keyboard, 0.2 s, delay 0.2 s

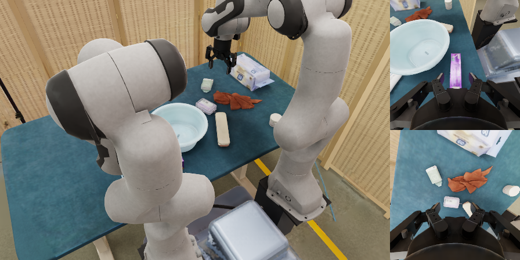R 112 755 1106, -4 100 -9, 85 -1 -53, 80. L -145 848 666, 53 81 24, 39 2 -92, 66. Camera 942, 0 72 69, 100 0 0

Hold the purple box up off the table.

R> a7 f16 w23 k1 q3 j1 L> r1
